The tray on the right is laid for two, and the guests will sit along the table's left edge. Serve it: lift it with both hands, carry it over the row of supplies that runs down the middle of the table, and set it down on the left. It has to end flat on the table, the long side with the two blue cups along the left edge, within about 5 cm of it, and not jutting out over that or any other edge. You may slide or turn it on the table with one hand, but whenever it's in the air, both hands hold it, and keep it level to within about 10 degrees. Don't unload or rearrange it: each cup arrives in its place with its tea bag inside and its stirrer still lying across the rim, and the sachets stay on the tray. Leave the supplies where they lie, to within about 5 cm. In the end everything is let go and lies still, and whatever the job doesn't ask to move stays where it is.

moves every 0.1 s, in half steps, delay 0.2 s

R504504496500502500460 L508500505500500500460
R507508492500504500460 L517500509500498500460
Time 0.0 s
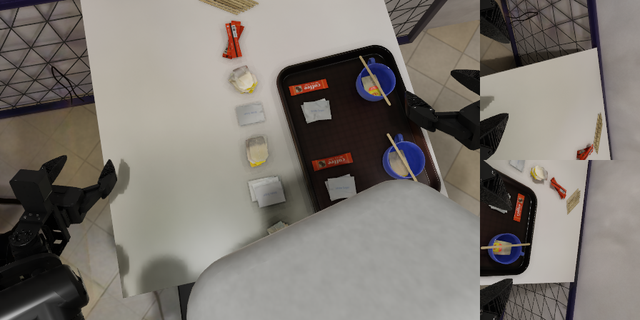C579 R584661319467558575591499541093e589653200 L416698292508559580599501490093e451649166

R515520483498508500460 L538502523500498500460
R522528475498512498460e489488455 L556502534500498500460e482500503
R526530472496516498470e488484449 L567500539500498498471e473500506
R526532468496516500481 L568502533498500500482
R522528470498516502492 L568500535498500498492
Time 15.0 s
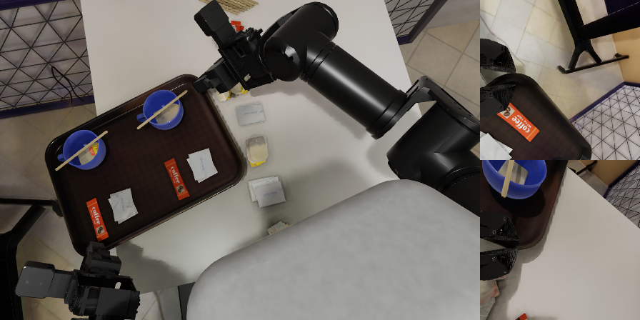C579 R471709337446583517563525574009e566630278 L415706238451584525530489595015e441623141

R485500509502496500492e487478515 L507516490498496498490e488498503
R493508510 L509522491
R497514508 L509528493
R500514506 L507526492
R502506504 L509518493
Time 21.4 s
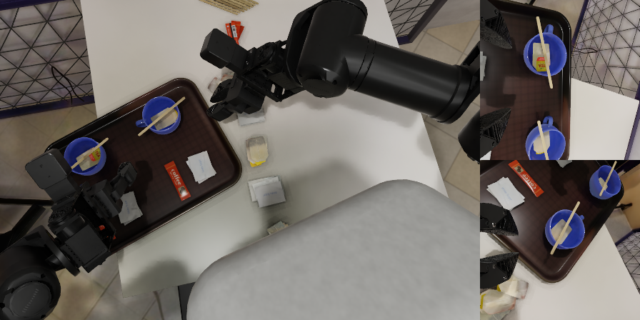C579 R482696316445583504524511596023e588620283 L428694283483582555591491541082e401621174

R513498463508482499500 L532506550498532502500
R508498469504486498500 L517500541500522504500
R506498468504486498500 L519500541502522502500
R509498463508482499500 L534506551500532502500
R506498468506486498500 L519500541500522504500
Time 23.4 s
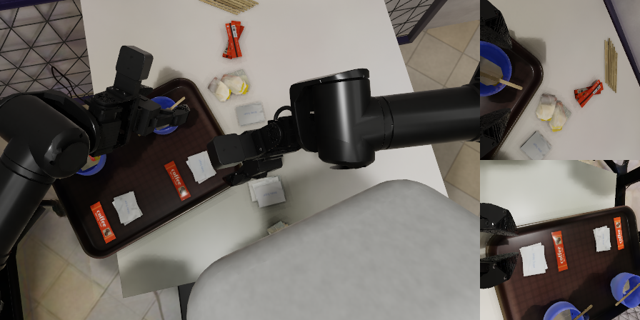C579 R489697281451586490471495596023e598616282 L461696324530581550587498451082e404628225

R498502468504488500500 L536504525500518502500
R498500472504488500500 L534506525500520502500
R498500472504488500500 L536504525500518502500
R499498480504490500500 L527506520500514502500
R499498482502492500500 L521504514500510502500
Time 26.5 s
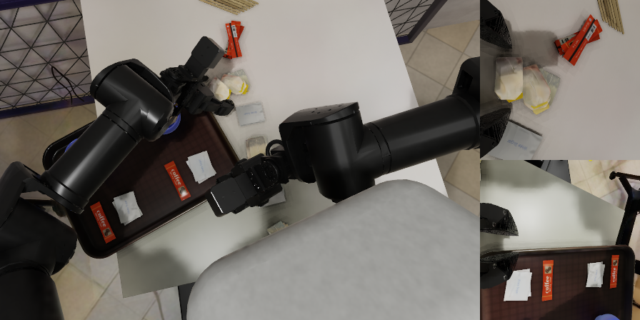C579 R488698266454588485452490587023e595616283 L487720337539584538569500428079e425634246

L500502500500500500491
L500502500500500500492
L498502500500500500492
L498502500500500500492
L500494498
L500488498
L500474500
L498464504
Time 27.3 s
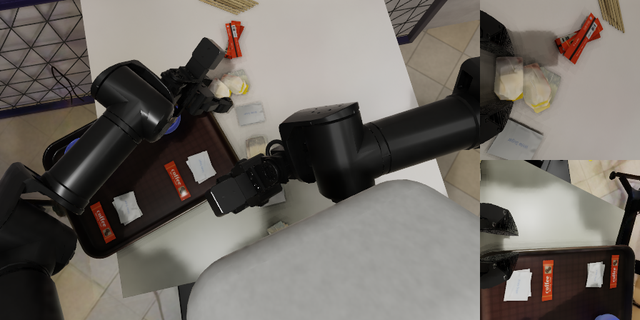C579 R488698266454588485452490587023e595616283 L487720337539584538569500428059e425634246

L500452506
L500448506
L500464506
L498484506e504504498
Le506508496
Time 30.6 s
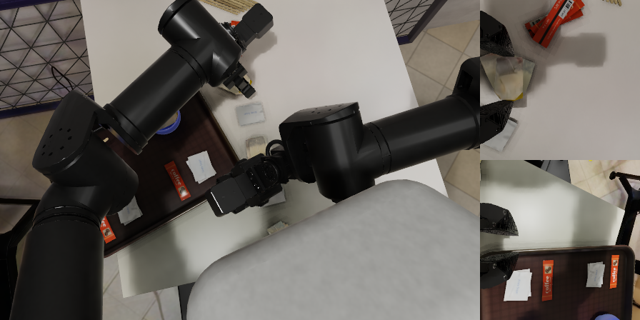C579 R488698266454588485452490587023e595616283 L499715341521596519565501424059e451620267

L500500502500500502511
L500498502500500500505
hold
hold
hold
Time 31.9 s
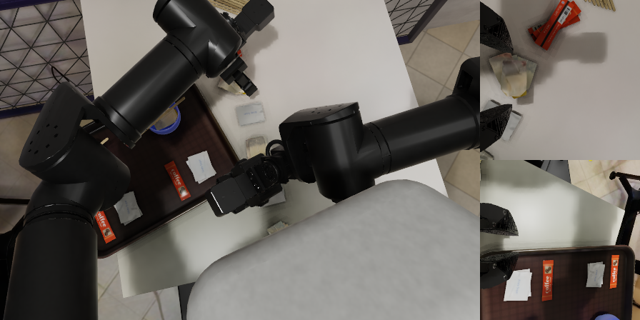C579 R488698266454588485452490587023e595616283 L498706340521596517565499424072e448617268

R486502497 L448472500498504500460
R478502492 L432486497498506500460
R477500490 L426492497498504500461
R475502490 L430494495496504500479
R471502488 L428494493496504498491
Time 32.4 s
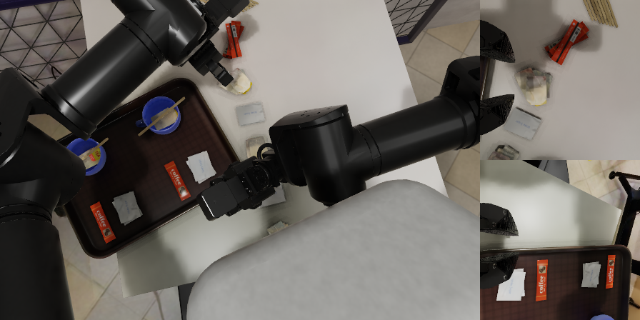C579 R485698265454588486452489587023e591617284 L486698340524596514562495422039e435610268

R471502488 L430494493496502500500
R469502488 L430496491496504500500
R469502488 L432494491496506498500
R469500488 L428498491
R471502488 L429498489496502500500
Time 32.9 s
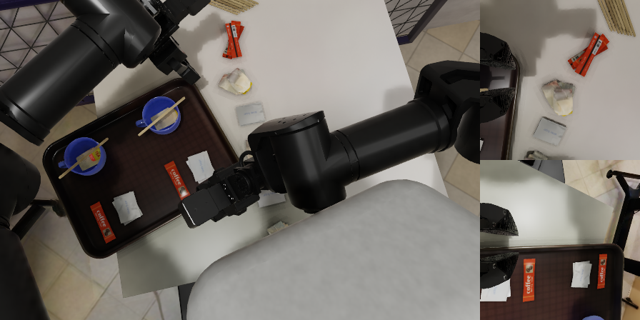C579 R477698262454588486452489587023e583620284 L470696337528596508559490420025e424606265

R469502488 L431498487494506498500
R471502486 L430500491496504498500
R469502488 L429504487496502498500
R469502488 L427504485496504498500
R471502488498498500500 L429504487496502500500
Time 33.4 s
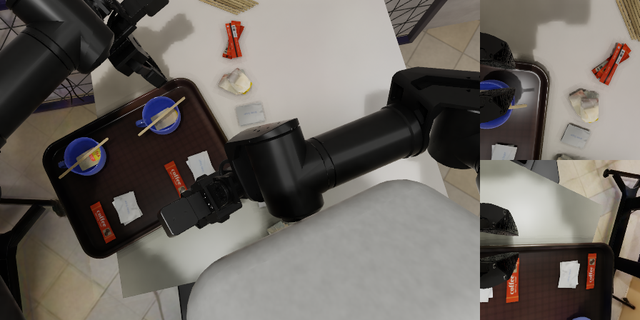C579 R470698259454588486452489587023e575623283 L453695335531595504555485418025e415602260

R471502488e471518488 L431504485496502500500
R469502490e467520484 L429504483494504498500
R469502482 L431506483e483510483
R473502486 L435508485496502500500e487512483
R477502490 L451508484496504496500
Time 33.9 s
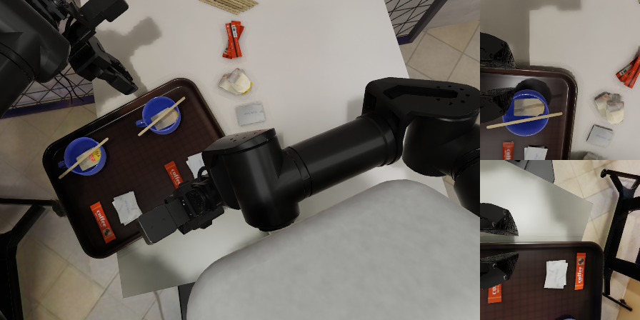C579 R462698256454588485451489586023e567626281 L436695331533594498551481416025e409601256

R478502494 L453508489
R484502495 L461508487496500500500
R488502497 L471506490
R490502497 L474506492498502500500
R492502499 L480506493
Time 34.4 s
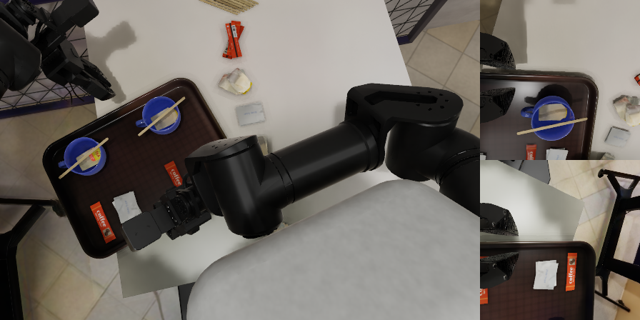C579 R456698253455588484451490586023e561627280 L425696328535594495549478416025e407602253

R494502498 L480506493
R496502500 L484504493
R496502500 L486504493498500500500
R496502500 L484506493
R496502500 L484506495
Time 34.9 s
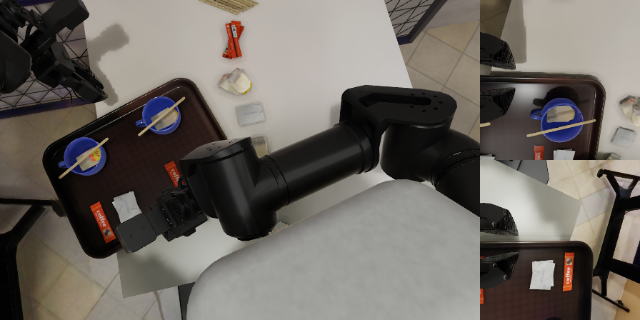C579 R455698252455588484451490586023e559627279 L421697327535593494548477415025e407602253

L490504495
L496502496
L498502496
L498504498
L498504498
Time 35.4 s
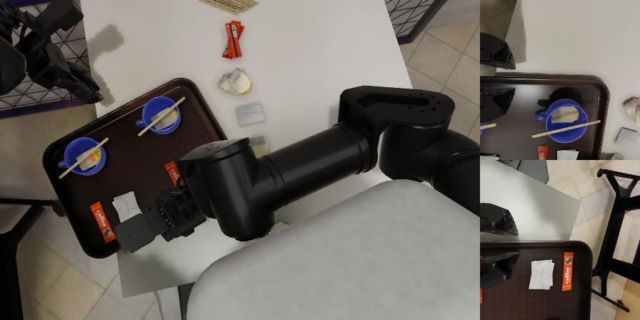C579 R454698252455588484451490586023e559627279 L419697326535593494548477415025e407603252

L498502498
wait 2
R500510500 L502512496498502500500
R498522502 L502524494
R500546502 L505546488
R500562502 L507560484
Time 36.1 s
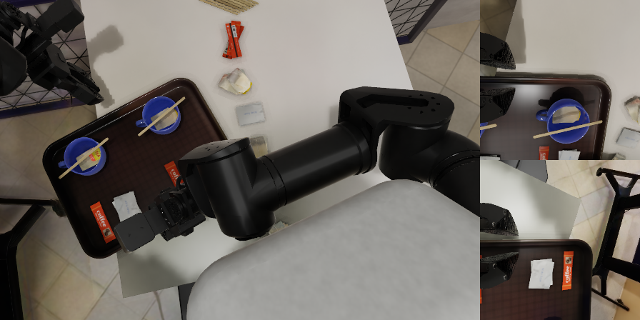C579 R454699253454587485451490587023e559628278 L419699325535593493547476415025e407604253

R504570502 L509566483
R504570502 L509564485
R504556500 L507550488
R504540498e499522480 L507536492
R502522498e501518484 L504520498
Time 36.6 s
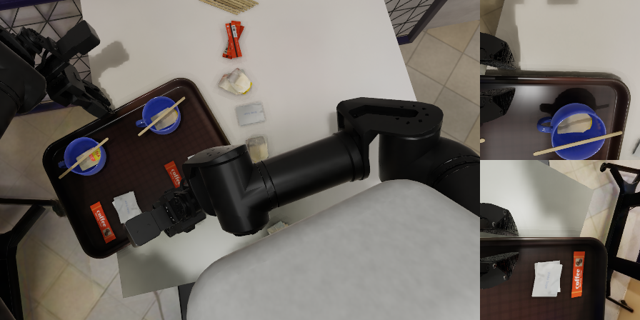C579 R453713254454587485451489587023e559631276 L420714322535594492547476415025e411610253

R502514494 L504512498
R502506498500500500477 L502504502502500498475
R502504498500500498477 L502500502502500498475
R502502498500500498486 L500500502500498500485
R502502500500500500489 L500500502500498500490
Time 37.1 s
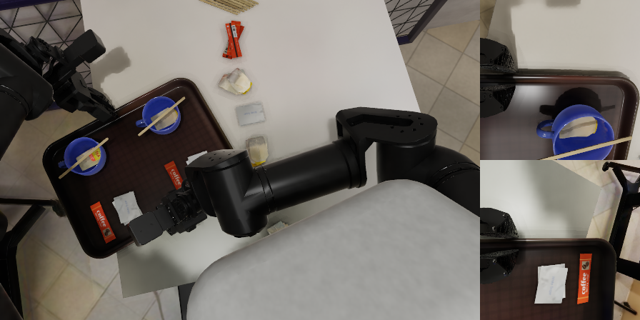C579 R453718254454588485451489587014e559634273 L421718321535593493547476415014e412613253

R502502500500500500489 L500500502500500500490
R502502500500500500489 L500500502500500500490
R502496500 L500494502
R502490500 L500488502
R502474500 L500472502
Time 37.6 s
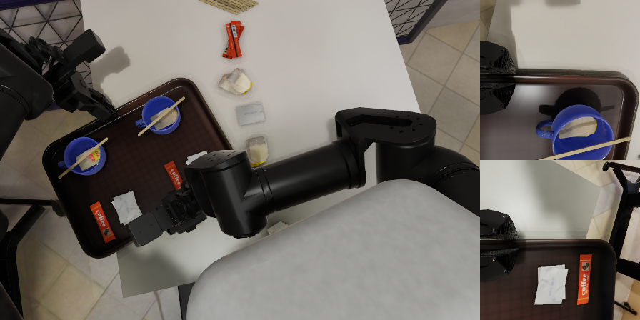C579 R453718254454588485451489587012e559634273 L421718321535593492547475415011e412613253

R500460502 L498458504
R498452504 L496450506
R498450502 L496448506
R498452502e500496502 L498450506
R498454502e500498502 L498454504e481488485
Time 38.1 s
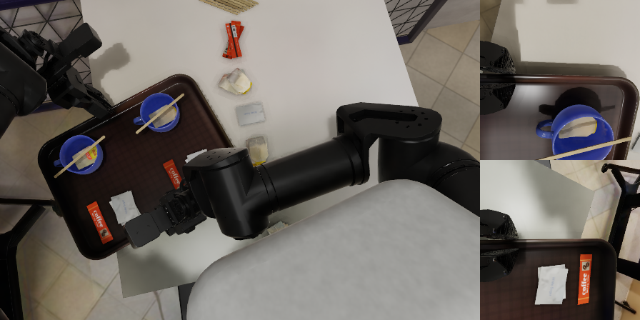C579 R453711254455588485452490587012e559632275 L422711320535593492547475415011e408609251

R496472500 L498472504e489496489
R498490500 L500488504
R498496500 L500494504
R498494500 L500494504
R498494500 L500496504
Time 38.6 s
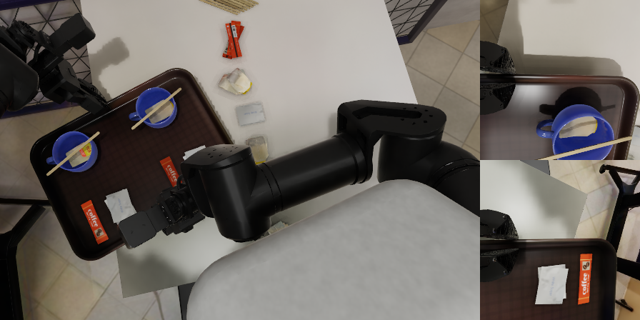C579 R453704254455588485452489587012e560631275 L421704321535593492547475415011e405607249

R498494500 L500496504
R498496500 L500496504
L500496504
L500496502
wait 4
R506500498500496500490 L500500498500496500490
R510500499500494500490 L498500494500494500490
R524500502500486500490 L495500486500488500490
R536500501500478500490 L490502477500480500490
R552502508500472498490 L486502469500472500490
R559502510500466498490 L485500461500466500490
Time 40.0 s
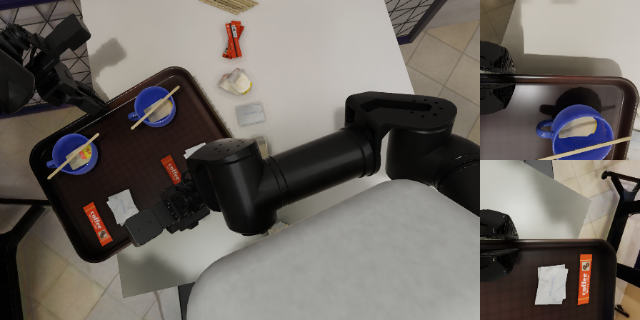C579 R457704255455588482445489583012e563628278 L420704319535593495553476419011e402606246

R563502517500464500490 L487500455500464500490
R563502519502464500490e549466520 L489498453500466500490
R563504523502464498490e541474513 L492498449500466500490
R558504524500466498490 L490500447500464500490
R556504528500466498490 L492500445500464500490
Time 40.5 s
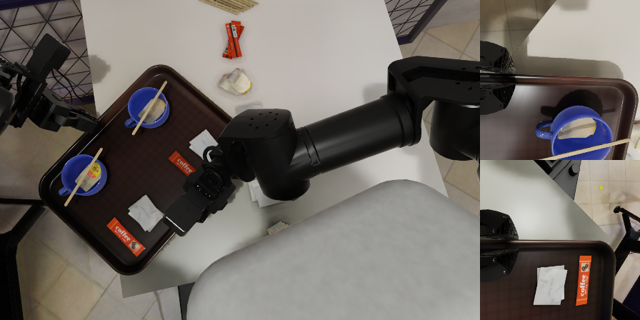C579 R471703258463588469422489562012e574618286 L418704309536593506576475439011e394605233

R554506532500466498490 L494500445500466502490
R550506534500466498490 L498500442500466502490
R548506535502466498490 L500500440500466502490
R545506537502466498490 L502500438500466502490
R541506539500466498490e490502501 L504502438500466502490
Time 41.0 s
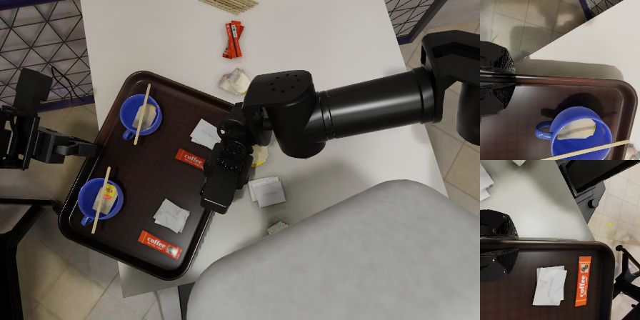C579 R484703265475587458406489532012e579612289 L417704295531593518591475468011e388601217

R537506539500466498490e480508499 L509502434498466500490
R533506536500468498490 L511504431498466502490
R529512536500466498490 L515510429498466502490
R527516538500466498490 L517516429498466502490
R520530530502476498490 L516528439496474502490
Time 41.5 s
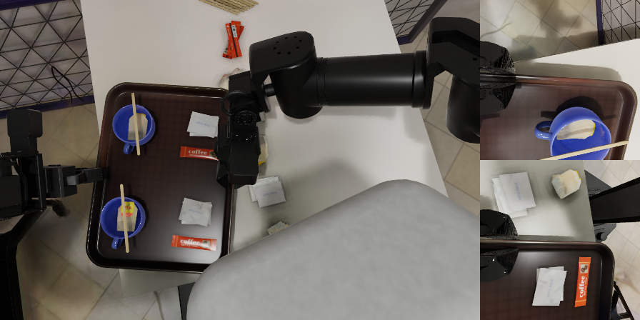C579 R494703274490588453401489500012e575612289 L421703281524593528597475499011e384593203

R515538521500484498490 L512538451496482500490
R509530511500492498490e473530484 L509530465496492500490
R505522508500498498490e487524487 L504522474496496502490
R504518506500498500490 L501518482498496502490
R506524506 L501524484
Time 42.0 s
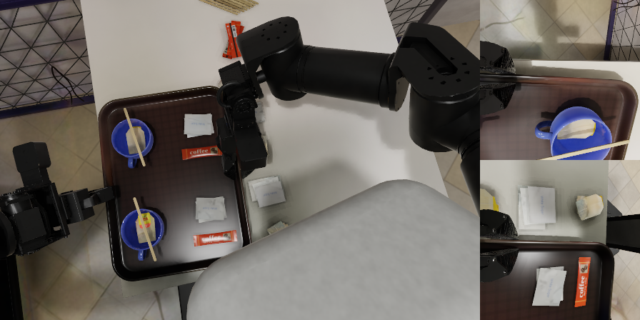C579 R497709279499588452402489481012e564615287 L424708272518593532595475517011e384589198

R504526502 L499528486
R504524500 L499528488
R504516502 L499518490
R502514502e495518490 L499514490
R502516502e493520487 L497516490
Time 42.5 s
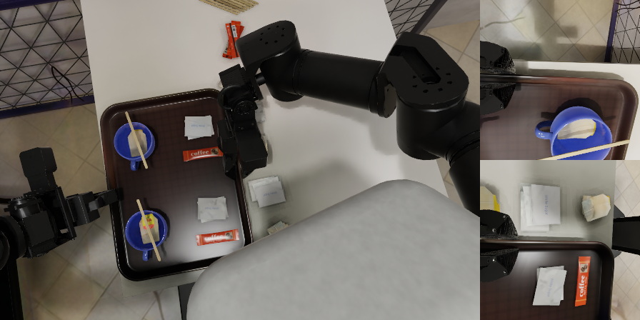C579 R498713280500588452403489480012e561618285 L425713271518593533595475518011e384591198

R502516498 L499518488
R504512500 L499514488
R504510502 L499512490
R502512502 L499514490
R502512502 L499514490
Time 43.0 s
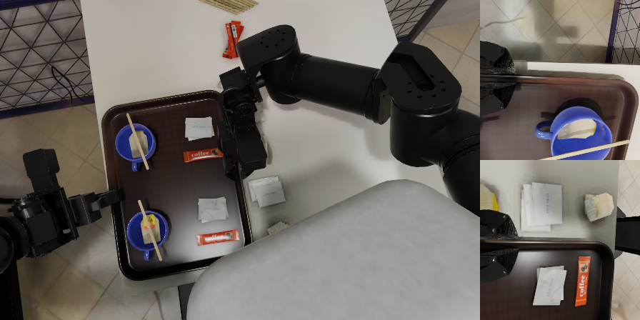C579 R498715280500588452403489480012e560621283 L425715271518593533595475518011e384593199

R502510500 L499512490
R504506500 L499508490
R504504500 L499506488
R502504500 L499506488
R502504500 L497506490
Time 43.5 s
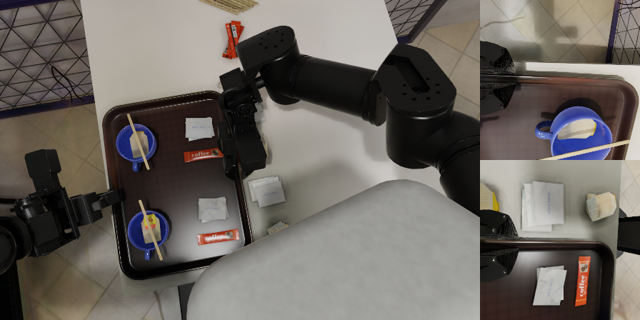C579 R498717280500588452403489480012e559621283 L425716271518593533595475518011e384594199

R502504502 L497504492
R502504502 L499504492
R502502502 L498504494
L498502496
hold
hold
